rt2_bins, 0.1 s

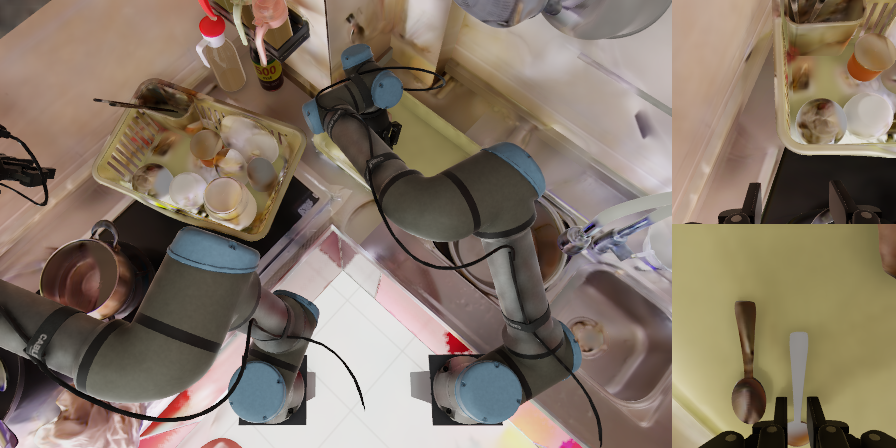R 607 -61 19, -43 -26 -86, 52 -85 0, 16. L 425 658 375, 39 -16 -91, -38 -93 0, 49. Camera 32 32 1218, 30 4 -95, 0 -100 -4

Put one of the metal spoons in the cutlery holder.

0 128 128 127 128 128 128 254 128 128 128 128 128 128 114
